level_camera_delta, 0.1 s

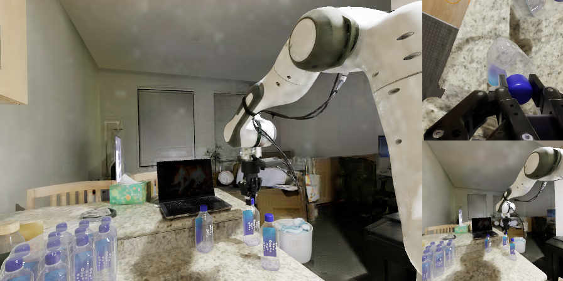R 153 243 824, -1 100 1, -70 0 -71, 31. Camera 439, 0 -1 100, 100 3 0

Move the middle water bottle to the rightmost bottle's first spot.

R527492523498500499469
